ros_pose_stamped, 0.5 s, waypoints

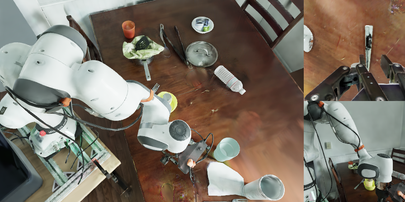R 274 -458 65, 0 1 -100, -99 -12 0, 32. Camera 46 -565 1088, 31 31 -90, 72 -70 0
pose: {position: {x: 0.2741, y: -0.4584, z: 0.0651}, orientation: {x: -0.747, y: 0.665, z: 0.002, w: 0.003}}
gripper: {position: 0.0321}

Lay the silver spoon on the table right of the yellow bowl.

pose: {position: {x: 0.2737, y: -0.4600, z: 0.0304}, orientation: {x: -0.747, y: 0.665, z: 0.000, w: 0.002}}
gripper: {position: 0.0323}
